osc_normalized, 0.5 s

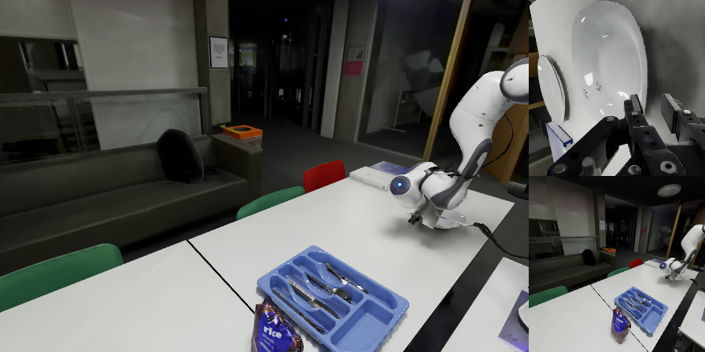R 439 -268 73, -4 -79 -61, 3 61 -80, 27. Camera 83 894 654, 72 -58 -38, -62 -78 3

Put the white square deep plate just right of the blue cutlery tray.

[-0.013, -0.145, -0.120, 0.010, 0.000, 0.000, 0.40]
